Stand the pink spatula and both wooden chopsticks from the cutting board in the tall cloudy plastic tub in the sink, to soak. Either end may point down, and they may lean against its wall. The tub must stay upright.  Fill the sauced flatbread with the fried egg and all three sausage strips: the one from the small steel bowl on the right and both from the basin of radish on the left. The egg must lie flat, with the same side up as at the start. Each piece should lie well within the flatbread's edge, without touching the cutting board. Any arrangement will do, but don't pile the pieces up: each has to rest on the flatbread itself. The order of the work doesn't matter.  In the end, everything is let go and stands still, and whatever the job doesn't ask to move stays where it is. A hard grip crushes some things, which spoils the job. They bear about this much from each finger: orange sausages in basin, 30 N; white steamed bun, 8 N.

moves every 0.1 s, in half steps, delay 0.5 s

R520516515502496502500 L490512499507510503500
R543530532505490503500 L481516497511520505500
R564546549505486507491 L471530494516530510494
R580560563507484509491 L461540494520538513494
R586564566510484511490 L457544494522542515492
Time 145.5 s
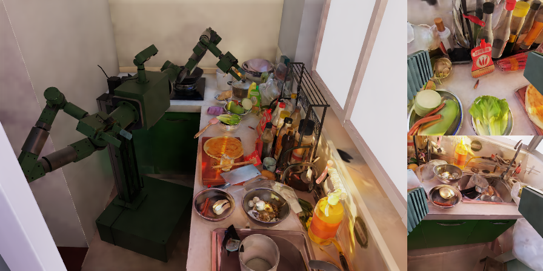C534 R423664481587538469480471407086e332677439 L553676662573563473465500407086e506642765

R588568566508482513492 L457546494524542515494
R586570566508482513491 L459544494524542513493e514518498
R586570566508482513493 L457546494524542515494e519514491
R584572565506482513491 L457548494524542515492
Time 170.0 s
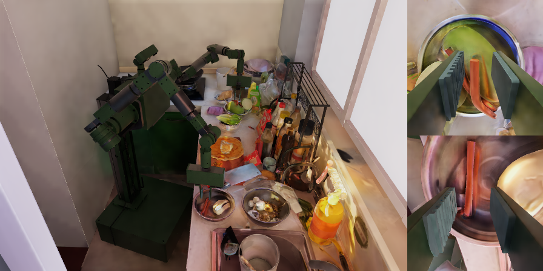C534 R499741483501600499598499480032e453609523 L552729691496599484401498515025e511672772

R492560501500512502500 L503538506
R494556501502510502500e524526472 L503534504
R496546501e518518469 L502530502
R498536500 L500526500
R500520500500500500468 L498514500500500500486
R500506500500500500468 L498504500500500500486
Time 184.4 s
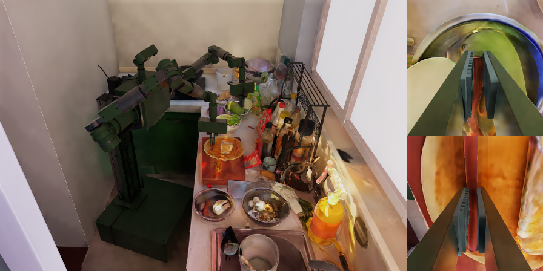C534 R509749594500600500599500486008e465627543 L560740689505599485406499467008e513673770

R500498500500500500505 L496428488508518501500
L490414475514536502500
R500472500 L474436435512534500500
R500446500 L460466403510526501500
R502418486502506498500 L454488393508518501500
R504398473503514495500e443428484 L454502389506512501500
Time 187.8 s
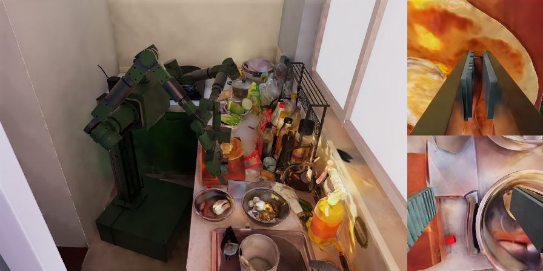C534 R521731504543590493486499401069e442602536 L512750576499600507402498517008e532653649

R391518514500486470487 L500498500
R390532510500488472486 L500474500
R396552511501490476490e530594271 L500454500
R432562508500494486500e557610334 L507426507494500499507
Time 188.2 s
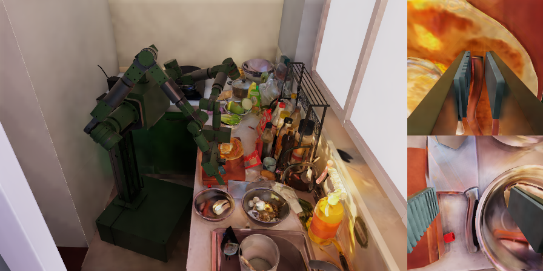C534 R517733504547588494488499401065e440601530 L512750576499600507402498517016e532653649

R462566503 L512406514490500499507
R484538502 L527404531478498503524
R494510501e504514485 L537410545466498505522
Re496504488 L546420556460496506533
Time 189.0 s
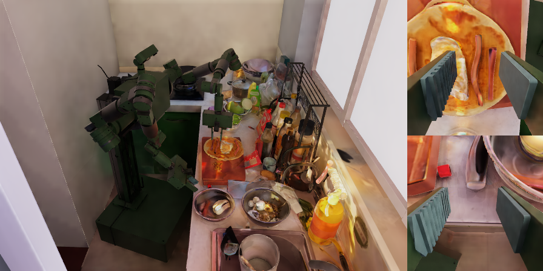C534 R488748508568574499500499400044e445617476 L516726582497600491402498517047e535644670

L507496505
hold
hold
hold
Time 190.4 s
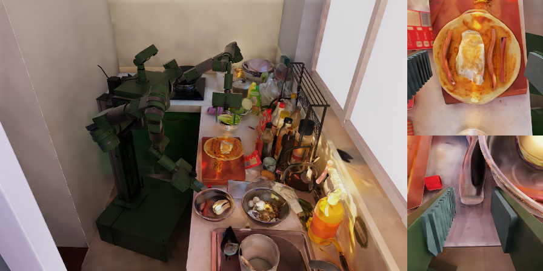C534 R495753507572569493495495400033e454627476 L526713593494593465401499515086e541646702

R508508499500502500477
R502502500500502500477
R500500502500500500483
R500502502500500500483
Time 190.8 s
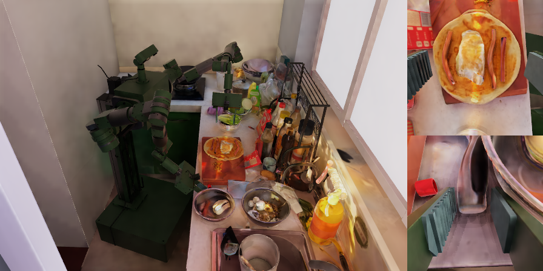C534 R499756506573568493495495400033e457632474 L526713593494593465401499515086e541646702

R500500500500500500483
hold
hold
hold
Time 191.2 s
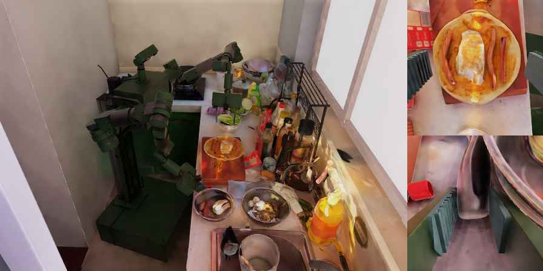C534 R500758506573568493495495400028e458633474 L526713593494593465401499515086e541646702

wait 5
R500500502500496498490
R501498504499492496490
R501498504501490496490
R503496506501488496490
R501494506500486498490
R501492506500484500490
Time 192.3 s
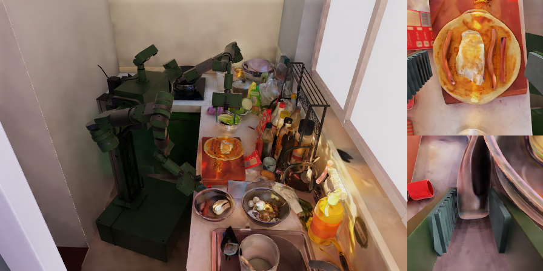C534 R500758506573568493495495400028e458634474 L526713593494593465401499515086e541646702

R501490506500482500490
R503490506500482500490
R503492504500482498490
R501492504497480496490
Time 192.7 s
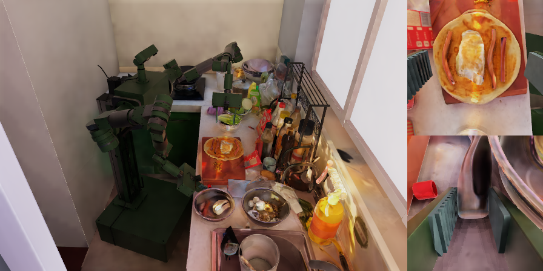C534 R500758507574567499502496400028e456634471 L526713593494593465401499515086e541646702

R500492502495480497490
R500492502495482497490
R500494502491484495490e486498488
R500496502487486496490e498500498
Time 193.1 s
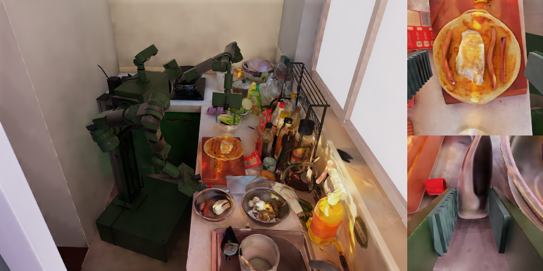C534 R500756509573567508514497401028e452631468 L526713593494593465401499515086e541646702

R500496502487488496490
R502496502487488494490
R500498502487490496490
R500498502488492498490
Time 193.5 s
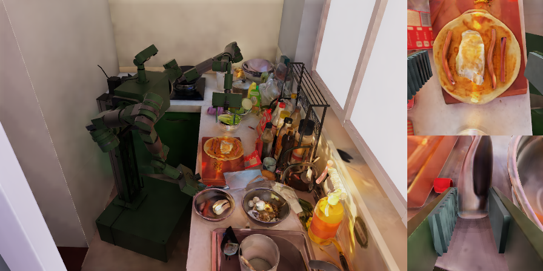C534 R500755509573566516527493404028e448629465 L526713593494593465401499515086e541646702

R500498502487494496490
R500500502487494496490
R498500500490494497490
R500500500492496497490
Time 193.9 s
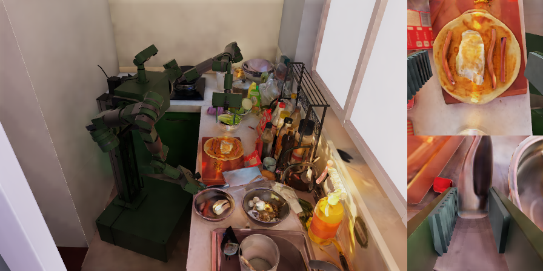C534 R501754509574565516534483408028e448629466 L526713593494593465401499515086e541646702

hold
hold
hold
hold
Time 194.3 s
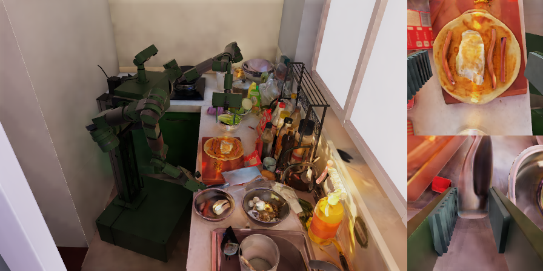C534 R501753509575565513538474411028e451627471 L526713593494593465401499515086e541646702

hold
hold
R497500505
R493500507500498500490
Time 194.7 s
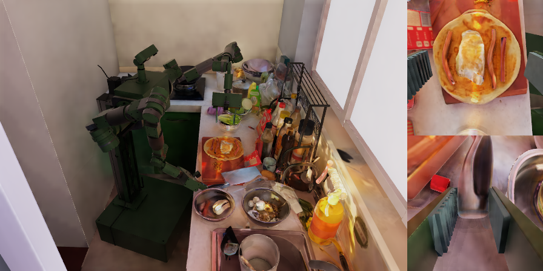C534 R501753509576564512539470413028e453627473 L526713593494593465401499515086e541646702

R493500507500496500490
R495502505498496498490
R495502505
R493502507
R497500505
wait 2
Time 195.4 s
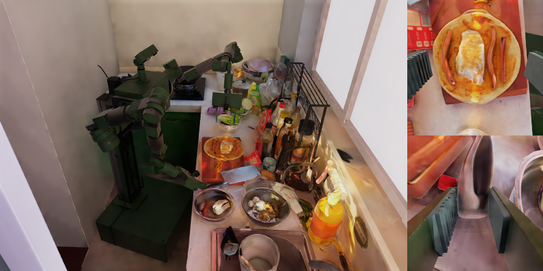C534 R500753510576564513541469414028e453628473 L526713593494593465401499515086e541646702

hold
R500502500500498500514
R500502500500498500508
hold
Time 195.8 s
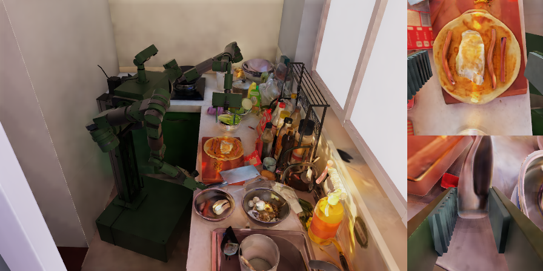C534 R499753511576564512540469413028e454629473 L526713593494593465401499515086e541646702

hold
hold
hold
hold
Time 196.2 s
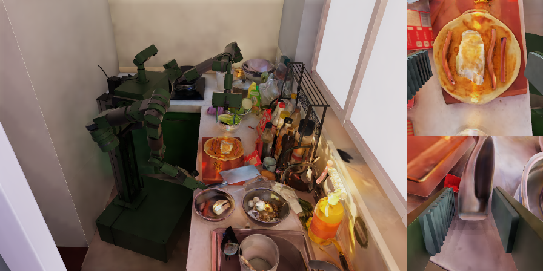C534 R499753511576564514541470414037e454629473 L526713593494593465401499515086e541646702

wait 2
R486486498
R471474496
R465460493500500500508
R462450491500500500508
R465434493500500500518
R467420493498500498516
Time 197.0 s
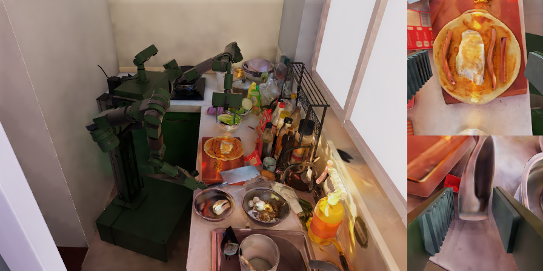C534 R497753512575564514542470414036e452627473 L526713593494593465401499515086e541646702

R475428492498500498515e395424503
R479440495500502498511e398442496
R490468497
R500490498
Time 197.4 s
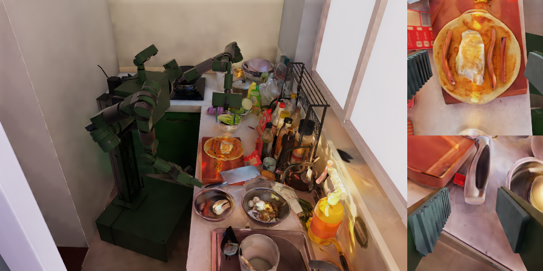C534 R490744510575564514542470414049e444619473 L526713593494593465401499515086e541646702

hold
hold
hold
hold
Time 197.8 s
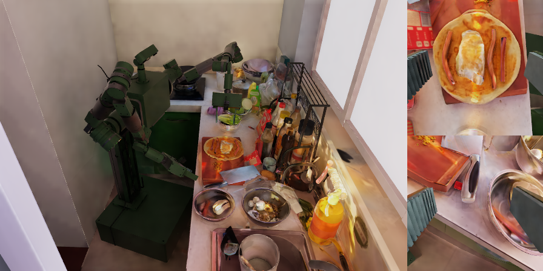C534 R485731509576564513541469414070e426605474 L526713593494593465401499515086e541646702

hold
hold
hold
hold
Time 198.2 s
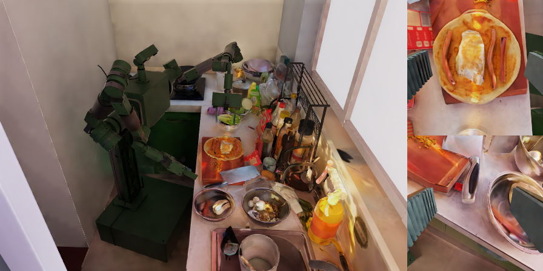C534 R484730509576564513541469414070e424604475 L526713593494593465401499515086e541646702

hold
hold
hold
hold
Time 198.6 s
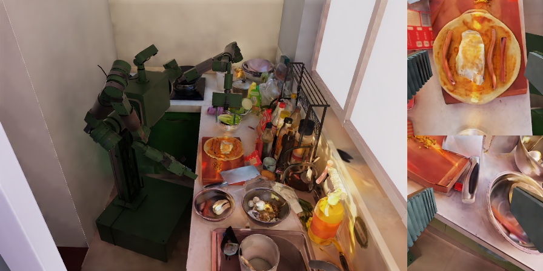C534 R484730509576564513541469414070e424604475 L526713593494593465401499515086e541646702

hold
hold
hold
hold
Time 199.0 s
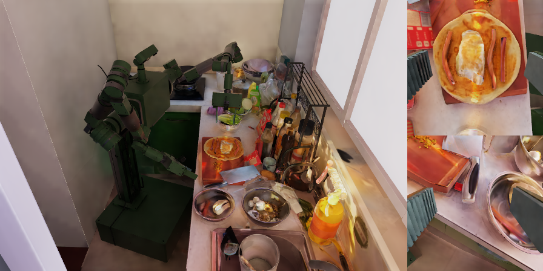C534 R484730509576564513541469414070e424604475 L526713593494593465401499515086e541646702

done
